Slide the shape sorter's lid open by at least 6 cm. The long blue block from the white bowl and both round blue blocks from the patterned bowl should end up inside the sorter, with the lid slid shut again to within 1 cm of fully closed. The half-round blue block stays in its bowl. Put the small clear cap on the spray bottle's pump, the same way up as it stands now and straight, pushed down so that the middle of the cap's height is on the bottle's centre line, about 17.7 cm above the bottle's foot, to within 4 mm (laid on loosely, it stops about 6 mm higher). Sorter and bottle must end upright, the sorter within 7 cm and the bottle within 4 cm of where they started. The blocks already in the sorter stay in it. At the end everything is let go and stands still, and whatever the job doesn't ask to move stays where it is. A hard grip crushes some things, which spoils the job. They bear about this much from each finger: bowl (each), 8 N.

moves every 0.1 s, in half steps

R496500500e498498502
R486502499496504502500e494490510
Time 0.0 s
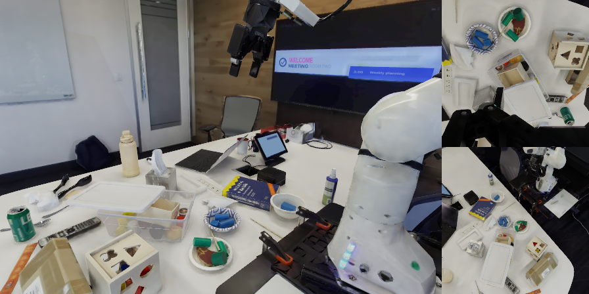C519 R513511402478597510441495419088e627463329

R468506499492510502500e485478525
R446508498486516505500e474466539
R422512497482522507500e460452558
R400516496476528507500e445440574
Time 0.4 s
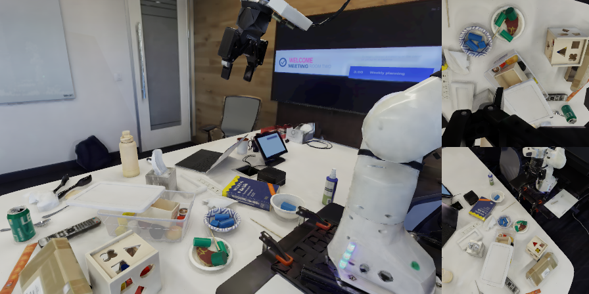C519 R507513401477597506435490424088e624459333

R382522495472534505500e428432589
R368532494468540503500e408428598
R353544490464546502500e390428605
R345558489462552500500e370434608
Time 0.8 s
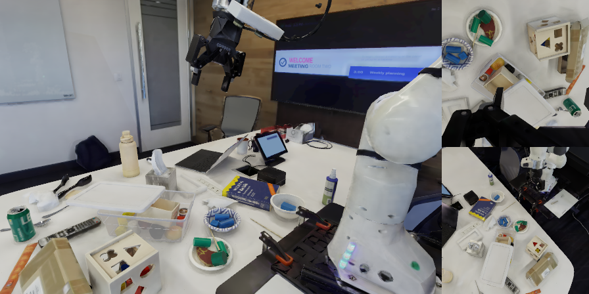C519 R490519398475597497422478441088e614451345

R337574483462558496500e354444606
R335590479462562492500e338456603
R333606473463564488500e326470596
R337622469465566485500e315486586
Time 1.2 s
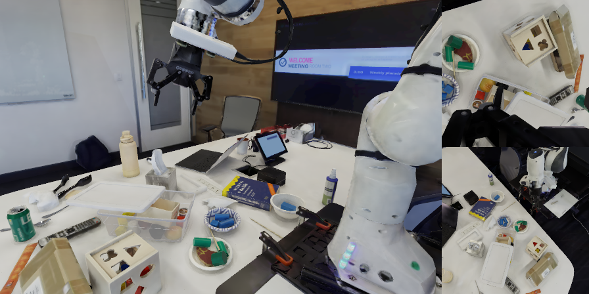C519 R469534393476596486408473472088e594444359

R342636465467568483500e309502572
R350650460471570481500e306518558
R362660458475570479500e310534544
R374666453479570479500e315548532
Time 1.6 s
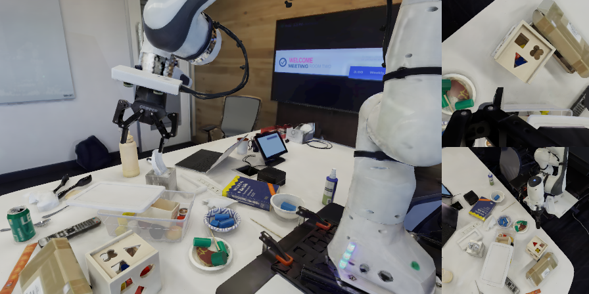C519 R450557386480596480402481508088e568446367

R388670453483568479500e325560517
R404668456487566481500e338570503
R418664461491562482500e354574494
R433654467495558484500e369576488
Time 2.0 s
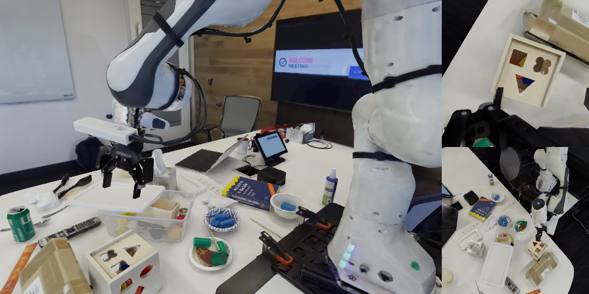C519 R439583378484597480408493539088e545455368

R445640472497552486500e387576483
R455622476499546488500e407570480
R463600482500538490500e425562479
R469574487500532494500e443550482
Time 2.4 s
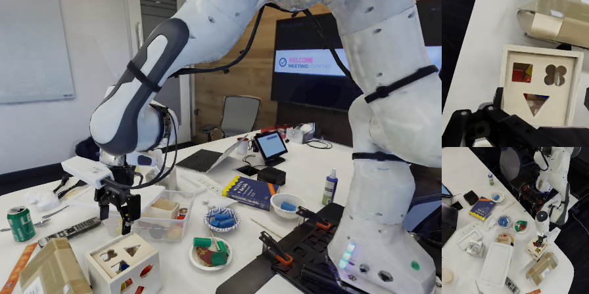C519 R435603373488598483418500557088e532464366

R474546495500522498500e463534488
R478520501500516500500e480520493
R482504505500510502500
R484494505500508502500
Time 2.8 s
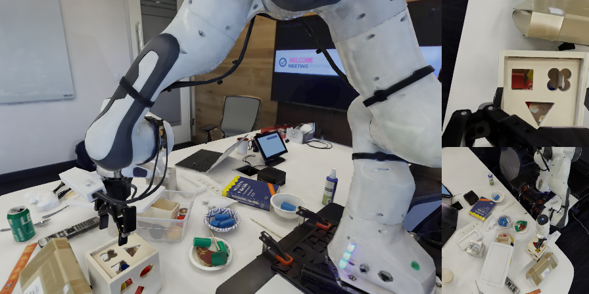C519 R434608372488598484422501562088e528467365

R486492505500506502500
R488494503
R490496500
R492496500
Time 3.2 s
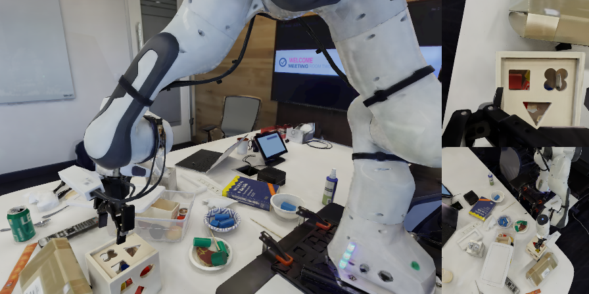C519 R433607373488598484423501563088e528467364

R494498500
hold
hold
hold
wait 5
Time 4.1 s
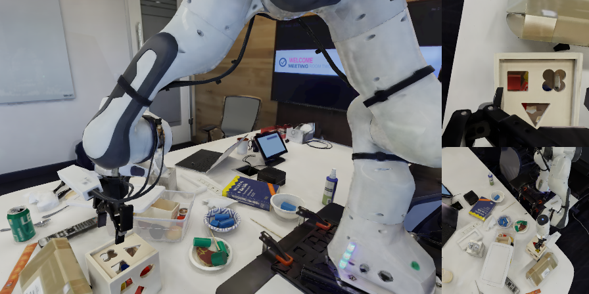C519 R432607373487598484423500564088e528468364

R496526496500500500460
R490552492500500500460
R490550492500500500460
R488558491500498500460
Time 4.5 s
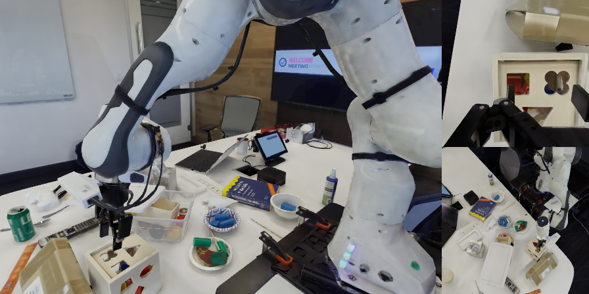C519 R432612373488598484424501565060e525471364

R488556491500498502460
R488548491498496502460
R490544492498496502460
R490536494498496502464
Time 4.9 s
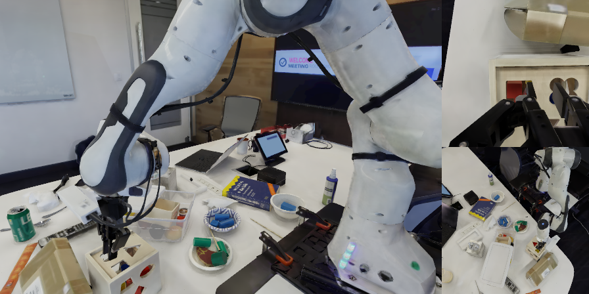C519 R431620371488598485424501565021e521475364

R490528498498496502475
R492522498498496502484
R494520498496496502494
R494516498496496504500
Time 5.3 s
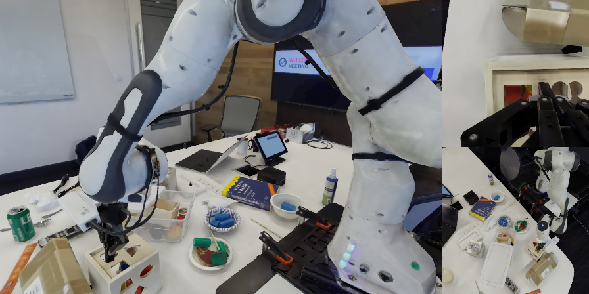C519 R431623371488598485425501566000e519478364

R496516498496494504500
R496516498498494502500
R498514498498494502500
R496510498498496502500
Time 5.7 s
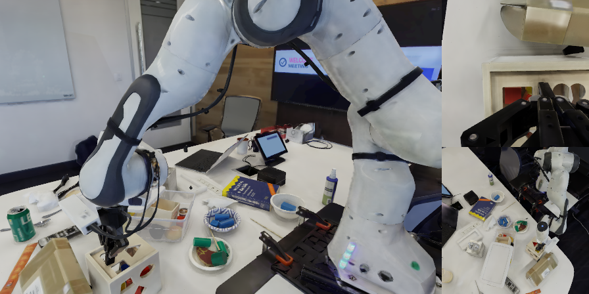C519 R431625371488598485425501566000e518480364

R498508498498496502500
R498508498
R500508498
R500508498
R500508498
R500508498
R502508500
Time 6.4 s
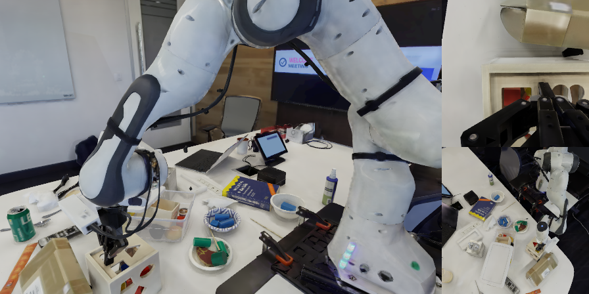C519 R430625371487598484424500565000e518480365

R502508500
R502508500
R502508500
R502508500
R502508500
R512510503
R520514507
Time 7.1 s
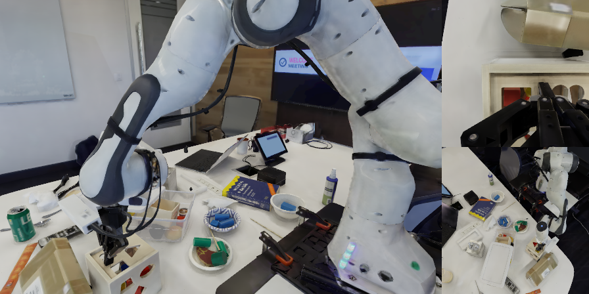C519 R430625371487598484423500564000e518480365

R533514523
R544514536
R556514550
R565514559
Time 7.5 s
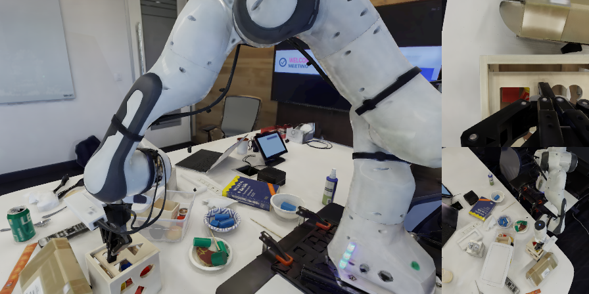C519 R431625373486597483423500564000e519479367

R571514561
R571514559
R560514543
R558514540
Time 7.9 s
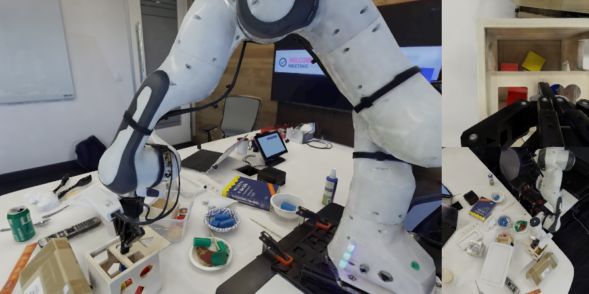C519 R437625381486597483423500564000e521477372

R554514536
R553514534
R547514528
R545514524
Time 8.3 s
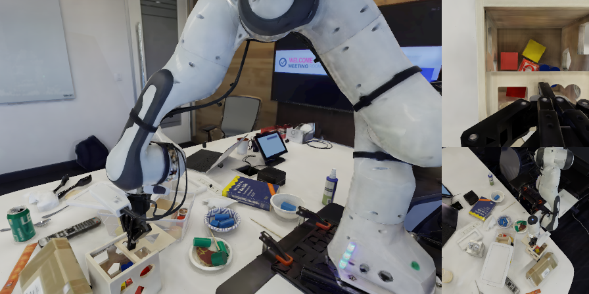C519 R440625385486597483423500564000e522476374

R543514522
R543514522
R543514522
R545514524
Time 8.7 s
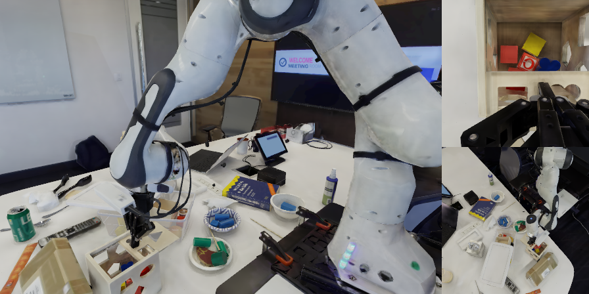C519 R442625387485597483423500564000e522475375

R543514522
R539514518
R537514512
R532514511
